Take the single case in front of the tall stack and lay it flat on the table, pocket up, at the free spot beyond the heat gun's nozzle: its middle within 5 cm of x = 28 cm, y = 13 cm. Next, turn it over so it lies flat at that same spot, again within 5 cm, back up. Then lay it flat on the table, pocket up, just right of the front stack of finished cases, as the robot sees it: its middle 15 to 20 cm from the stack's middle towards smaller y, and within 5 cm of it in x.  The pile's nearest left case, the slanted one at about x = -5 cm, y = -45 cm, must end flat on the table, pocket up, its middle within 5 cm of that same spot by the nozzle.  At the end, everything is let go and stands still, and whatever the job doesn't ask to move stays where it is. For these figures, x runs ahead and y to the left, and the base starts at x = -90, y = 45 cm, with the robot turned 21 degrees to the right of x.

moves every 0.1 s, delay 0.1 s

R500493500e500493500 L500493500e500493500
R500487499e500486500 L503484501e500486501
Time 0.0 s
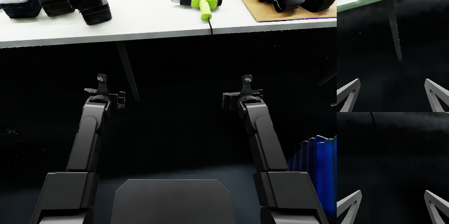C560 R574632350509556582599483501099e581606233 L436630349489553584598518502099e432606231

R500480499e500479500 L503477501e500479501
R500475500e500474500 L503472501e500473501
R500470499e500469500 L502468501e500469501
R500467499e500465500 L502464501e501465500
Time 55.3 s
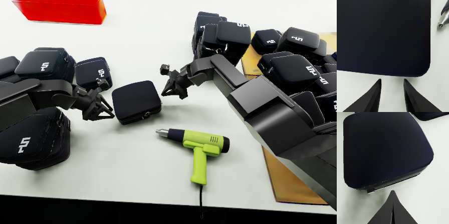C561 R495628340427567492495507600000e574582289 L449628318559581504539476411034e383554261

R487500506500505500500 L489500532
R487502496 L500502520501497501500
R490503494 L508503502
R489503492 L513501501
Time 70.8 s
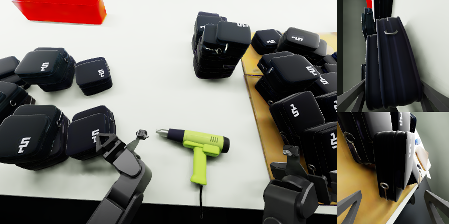C561 R606615267584531545548419466099e575594169 L448625290425527561523596484075e436606198

L504512492495499497500e523500483
L505510487496496497500
L506506492
L506506493
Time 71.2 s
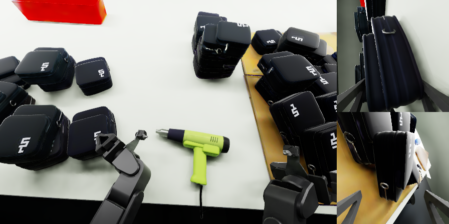C561 R606615267584531545548419466099e575594169 L447627290426532559526595481079e440607195

L506506493
L506505494
L504503496
L503502498
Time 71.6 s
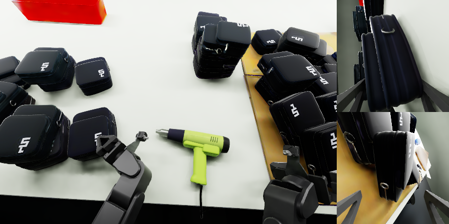C561 R606615267584531545548419466099e575594169 L448628289426533558527594480079e441606194

L502502499
L502502499
hold
hold
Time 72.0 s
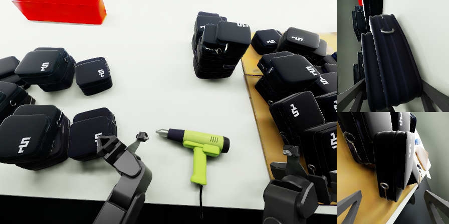C561 R606615267584531545548419466099e575594169 L448628289426533558526594480079e441606194

hold
L500497500500500500517
L499494501500500500517
L508495494500500499510e516498488
L516497487e524497482
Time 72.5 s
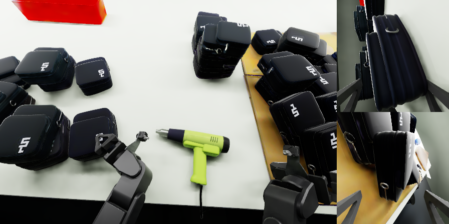C561 R606615267584531545548419466099e575594169 L449627289426532559525595480094e442606193

L521500480499498498500
L518499482
L519494485501502497500
L520490486501502494500e514493482
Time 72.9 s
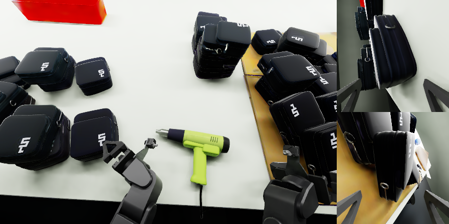C561 R606615267584531545548419466099e575594169 L456627282426533558526594479095e450605187

L516475489502504488500e510491480
L513462492504504482500
L500451497506506480500
L493451501505509479500
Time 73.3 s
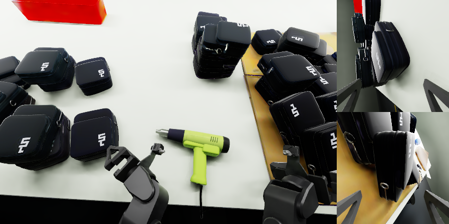C561 R606615267584531545548419466099e575594169 L464620277437546563541588476095e451602180

L476448506506512481500
L461447510505514483500
L448443513506514486500e415485516
L445439518507515486500e397472524
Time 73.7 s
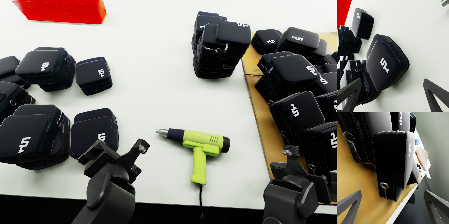C561 R606615267584531545548419466099e575594169 L460608277472566570564567462095e436596178

L443438523508517489500
L442440522508515490500
L462463513506509498500
L477487504502501507500
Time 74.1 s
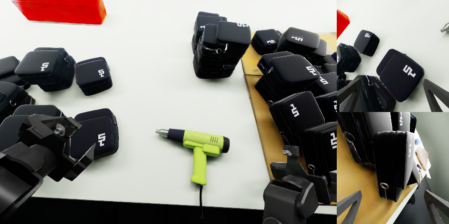C561 R606615267584531545548419466099e575594169 L443588284506564577569553450095e399580185

L501499500
L501497501
L501497501
L501497502
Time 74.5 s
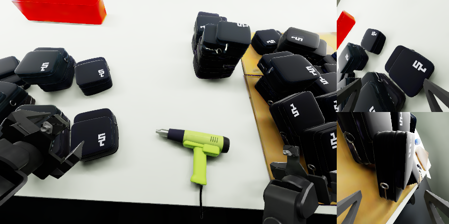C561 R606615267584531545548419466099e575594169 L440586284504564577567556451095e394575185

L501497501
L501498501
hold
hold
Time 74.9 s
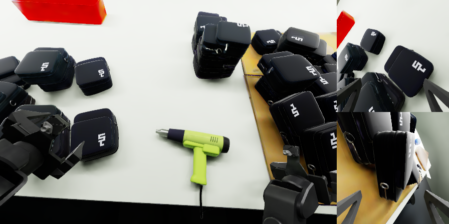C561 R606615267584531545548419466099e576594169 L440586284504564577567555450095e394575185

R510504503
R519509506500499500500
R527510508499498499500
R527510508
R522508506499499499500
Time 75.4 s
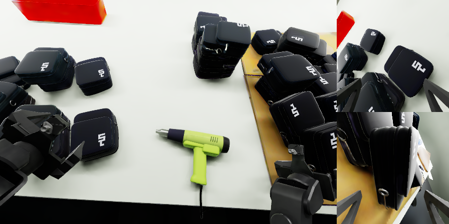C561 R613618269583532547550420467099e581594171 L440586284504564577567555450095e394575185

R518506506
R516504504
R516502505
R515501505
